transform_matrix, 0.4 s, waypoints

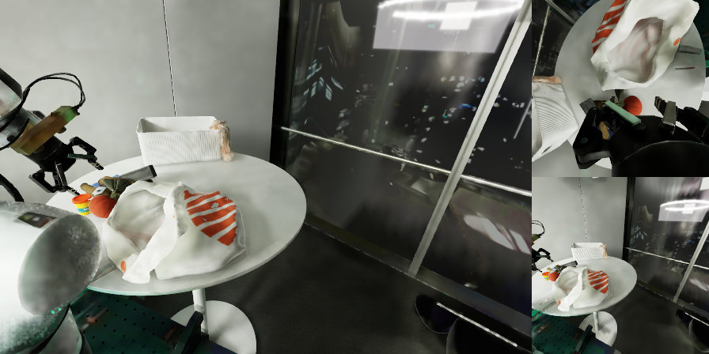R 317 314 146, 44 -34 -83, -89 -7 -44, 88. Camera -60 -342 488, 84 32 -44, 38 -92 6
matrix: -0.091 -0.893 0.441 0.317 -0.937 -0.074 -0.342 0.314 0.337 -0.445 -0.830 0.146; gripper: 0.088

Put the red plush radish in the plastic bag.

matrix: 0.362 -0.745 0.561 0.316 -0.820 -0.540 -0.188 0.363 0.442 -0.392 -0.806 0.084
